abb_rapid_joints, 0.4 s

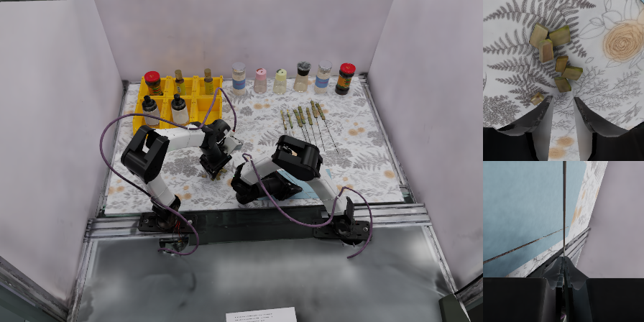R joints 75 125 71 -88 44 61, 139 -155 46, 53 -73 -43, 27 -34 90, 1. L joints -36 82 47 -41 4 12, 197 161 37, 16 -19 -97, -74 -67 0, 22. Camera -593 17 1155, 61 3 -79, 4 -100 0
T_ROB_R: MoveAbsJ [75.3,124.9,70.8,-88.4,43.7,60.9], vmax, fine, tool0;
T_ROB_R: g_MoveTo 1.0;
T_ROB_L: MoveAbsJ [-35.6,81.8,46.8,-41.0,3.6,12.3], vmax, fine, tool0;
T_ROB_L: g_MoveTo 22.0;

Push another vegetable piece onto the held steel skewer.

T_ROB_R: g_MoveTo 0.0;
T_ROB_L: MoveAbsJ [-35.9,82.1,47.3,-41.1,3.3,12.2], vmax, fine, tool0;
T_ROB_L: g_MoveTo 22.7;
